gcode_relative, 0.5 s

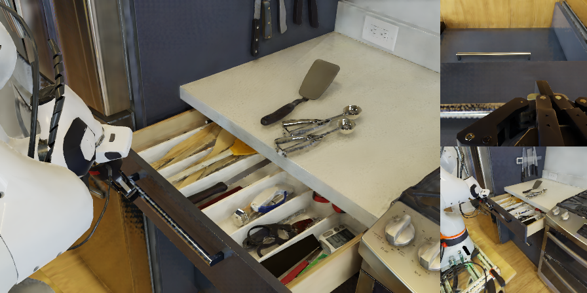R 389 291 -95, 40 -6 -91, 15 99 0, 0. Camera -112 -465 670, 59 56 -58, 69 -73 0

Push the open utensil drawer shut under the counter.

G91 G1 X67.8 Y-9.9 Z0.2 A0.3 B-0.6 C0.0 S0.1
